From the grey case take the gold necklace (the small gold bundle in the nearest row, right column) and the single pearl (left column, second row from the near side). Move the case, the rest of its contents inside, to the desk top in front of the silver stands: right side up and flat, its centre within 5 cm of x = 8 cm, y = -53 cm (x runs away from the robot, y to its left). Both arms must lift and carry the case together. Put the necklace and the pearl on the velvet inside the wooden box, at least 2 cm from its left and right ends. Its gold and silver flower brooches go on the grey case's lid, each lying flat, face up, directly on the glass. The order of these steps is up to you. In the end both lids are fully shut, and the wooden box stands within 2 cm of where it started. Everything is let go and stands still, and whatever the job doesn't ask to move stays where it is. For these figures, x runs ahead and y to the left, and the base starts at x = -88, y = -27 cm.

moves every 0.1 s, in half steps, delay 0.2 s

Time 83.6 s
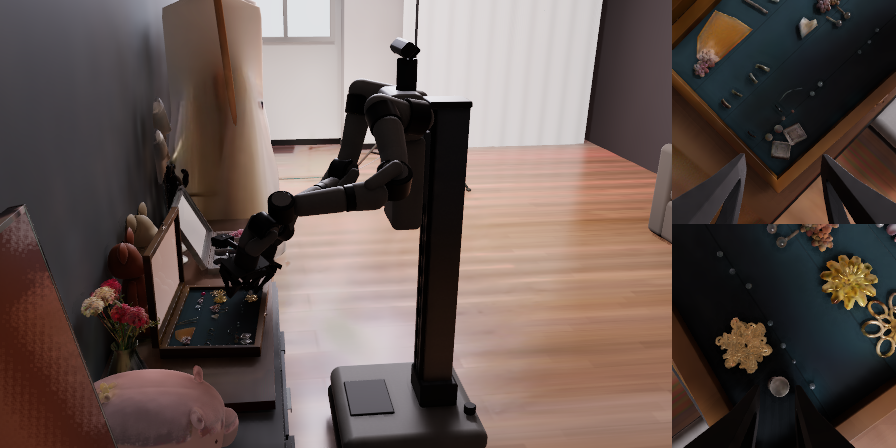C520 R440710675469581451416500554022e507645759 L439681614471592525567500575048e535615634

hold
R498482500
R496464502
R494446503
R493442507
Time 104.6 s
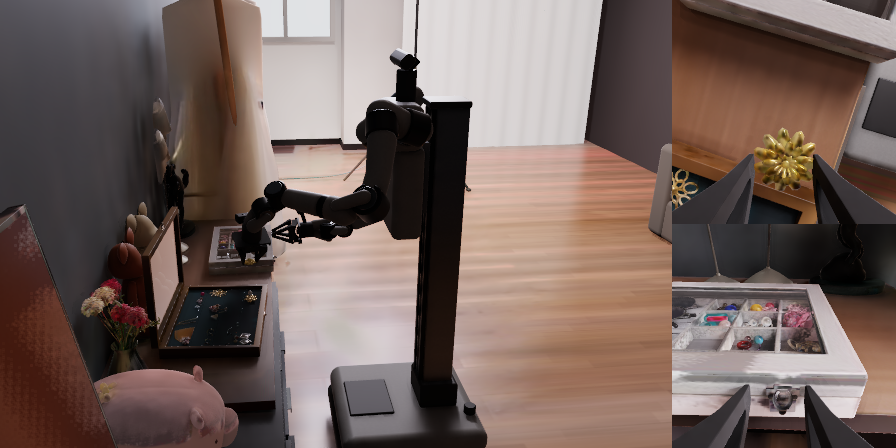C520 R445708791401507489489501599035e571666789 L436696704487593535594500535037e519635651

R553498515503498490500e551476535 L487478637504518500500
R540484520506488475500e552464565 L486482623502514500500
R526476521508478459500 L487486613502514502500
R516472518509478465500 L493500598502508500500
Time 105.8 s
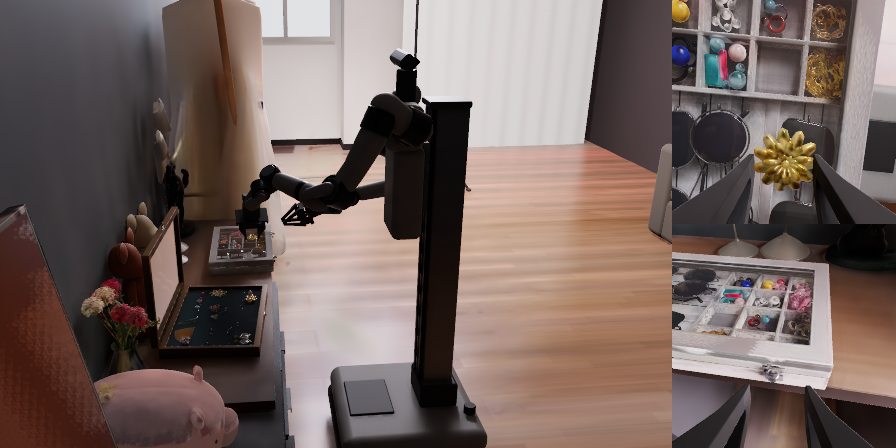C520 R455701796408533477476501597035e582657803 L433701754494593536598499519037e501638683

R504504502 L497520506
R502504500e499498510 L497510508
Re497498510 L495502508
L493498507
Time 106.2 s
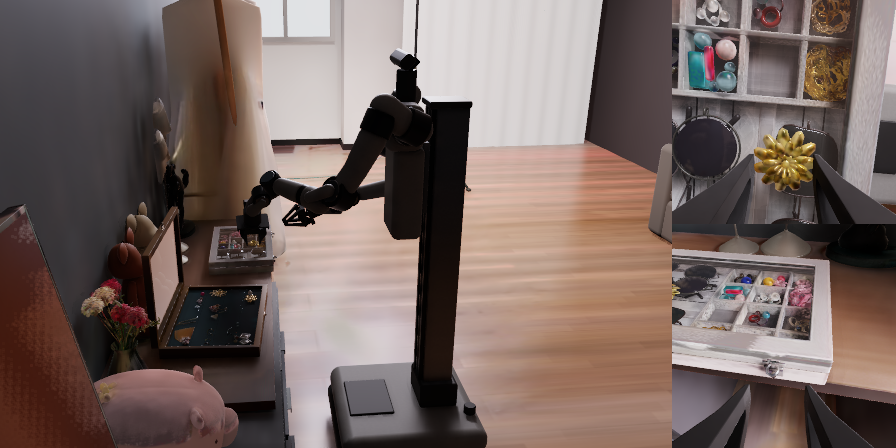C520 R455701796409534476475501597035e582657804 L434705754494593536598499519037e502640685

L493498505
L493498505
L493498505
L498500504
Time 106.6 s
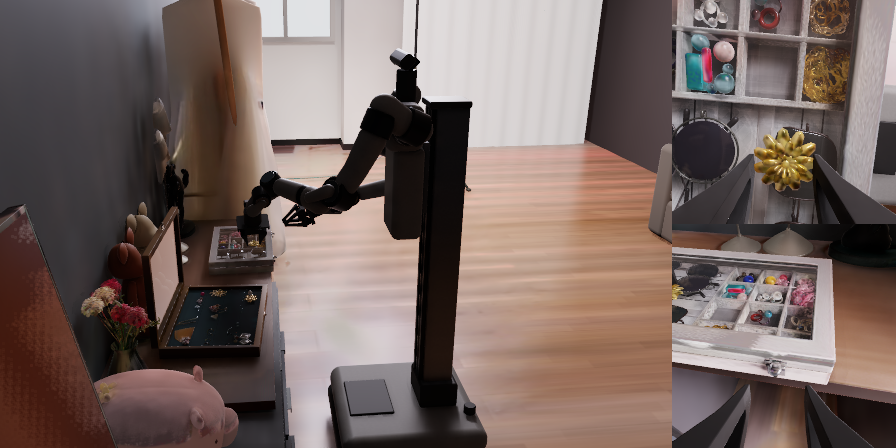C520 R455701796409534476475501597035e582656805 L433704754494593536598499519037e502640685

hold
hold
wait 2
L500502500500500500521
L500502500500500500521
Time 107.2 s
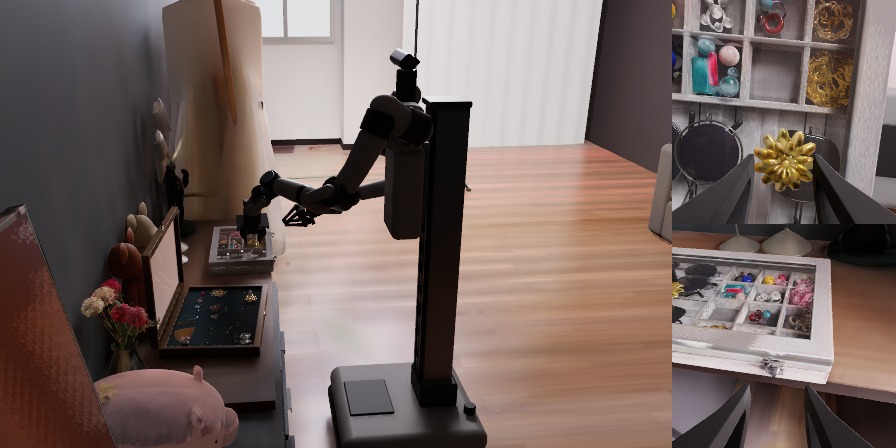C520 R455701796409534477475501597035e582656805 L433704755493593537598500520037e502640685

L500502500500500500513
hold
hold
hold
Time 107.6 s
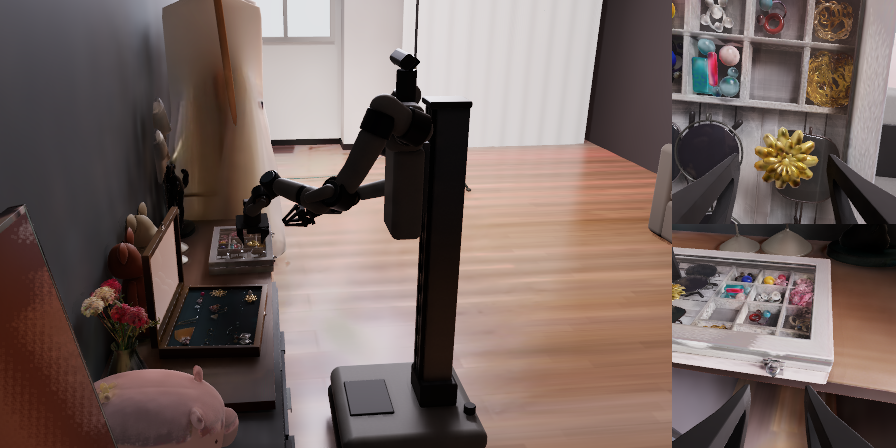C520 R455701796409534477475501597035e582656805 L433704755493593537598500520056e502640685

L500484500
L500466500
L499450492
L500446482500504498500
L492470439494510497500
L481494404490516497500
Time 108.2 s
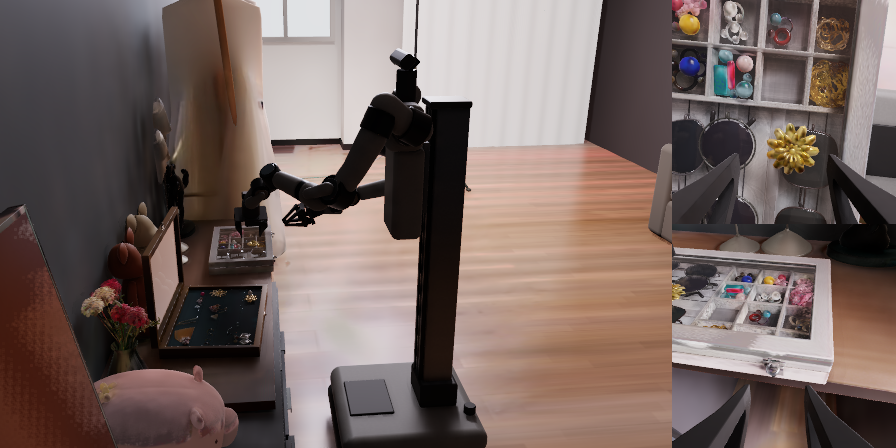C520 R455701796409534477475501597035e582656805 L431696754491592537598501520056e501637683

L474510371488518497500
L471512361488518497500
L469512359486518497500
L471510363486518497500
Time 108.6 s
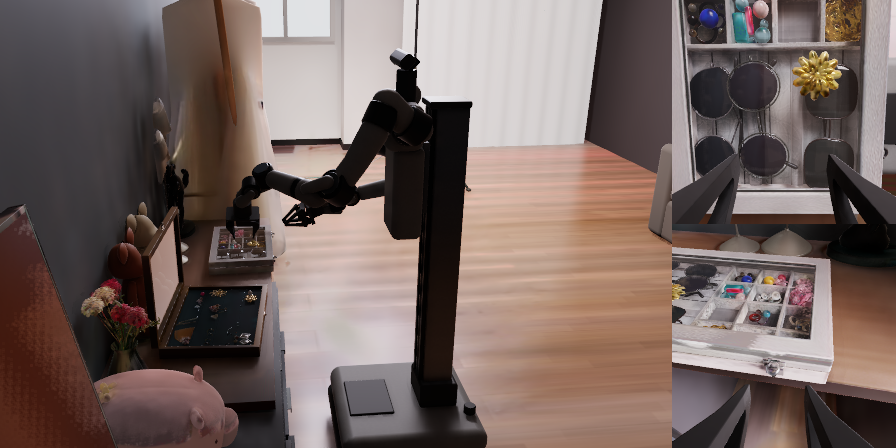C520 R455701796409534477475501597035e582656805 L426694733496595532600503506056e501630671

L470508365488518497500
L469506362488518497500
L476512375488514497500
L484514394488512497500
